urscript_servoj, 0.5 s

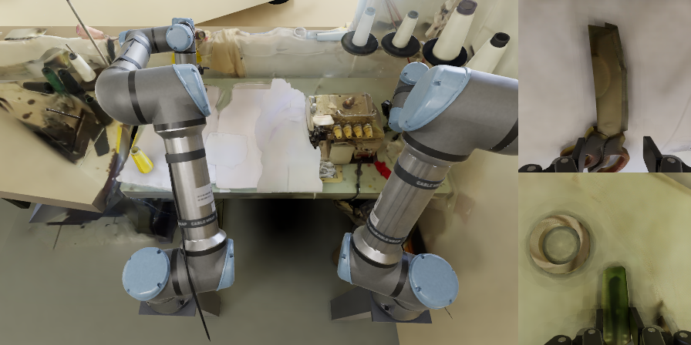R joints 72 -64 113 -151 -97 36, 601 -425 17, 16 -18 -97, -82 -57 -3, 27. L joints -79 -139 -61 -105 98 11, 628 355 45, -57 3 -82, -4 -100 0, 55. Camera -123 50 939, 48 3 -88, 3 -100 -2
servoj([1.2493, -1.1116, 1.9684, -2.6431, -1.6895, 0.6248]) # right
rq_move(177) # right
servoj([-1.3747, -2.4174, -1.0668, -1.8280, 1.7085, 0.1875]) # left
rq_move(96) # left

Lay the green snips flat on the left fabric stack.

servoj([1.2529, -1.1419, 1.9661, -2.6099, -1.6899, 0.6282]) # right
rq_move(255) # right
rq_move(97) # left
